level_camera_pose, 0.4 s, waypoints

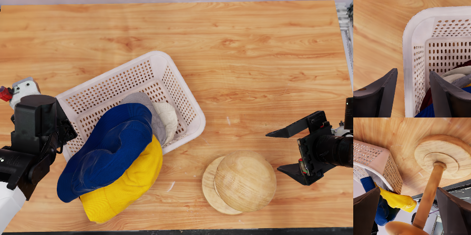R 233 667 117, -38 88 27, 33 40 -85, 81. L -295 690 177, -30 73 61, 90 1 43, 46. Camera 823, 0 96 28, 100 0 0
R558667279462588527533540415081 L426672294470573561590501543046

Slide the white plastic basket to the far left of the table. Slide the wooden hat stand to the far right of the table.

R554673265431572500507507400080 L424670295467572562589501547047
